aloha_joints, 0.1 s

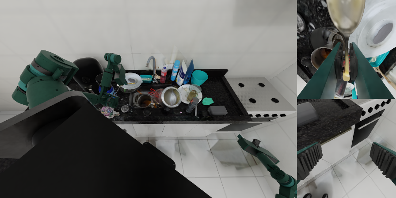R joints -102 79 115 -98 25 43 -12, 562 -455 99, 75 2 -66, 2 -100 -1, 80. L joints 59 79 -114 -95 -4 116 -116, 439 568 185, 21 -7 -98, 81 57 13, 11. Torso joints 186. Base. Head 34 56. Camera 50 45 846, 46 32 -83, 56 -83 -1
[1.034, 1.379, -1.991, -1.654, -0.078, 2.028, -2.023, 0.13, -1.782, 1.374, 2.007, -1.708, 0.443, 0.757, -0.206, 1.00, 0.186, 0.000, 0.000, 0.000, 0.601, 0.977]

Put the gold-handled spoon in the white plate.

[0.946, 1.301, -2.002, -1.431, -0.138, 1.917, -1.855, 0.00, -1.782, 1.374, 2.007, -1.708, 0.443, 0.757, -0.206, 1.00, 0.186, 0.000, 0.000, 0.000, 0.601, 0.977]
